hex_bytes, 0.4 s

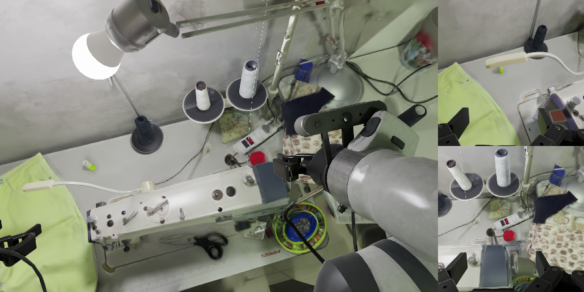R 163 507 193, -12 84 52, 97 0 23, 88. L -425 604 64, 10 80 59, 99 -5 -10, 88. Camera 831, 0 93 38, 100 0 0

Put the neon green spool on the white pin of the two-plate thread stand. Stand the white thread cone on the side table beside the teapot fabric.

85652E8547DD86F82C012771736A5D67E8ED982000
